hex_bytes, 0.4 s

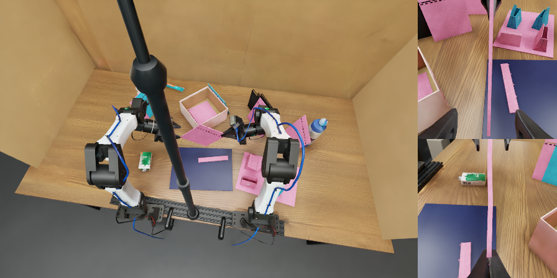R 76 822 452, -93 38 0, -1 -1 100, 2. L -125 806 455, 90 44 3, 2 3 -100, 46. Camera 1003, 1 89 46, 100 -1 0

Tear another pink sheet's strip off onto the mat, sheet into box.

800800800800800800FFF80E80BA087DF7F083CC5A
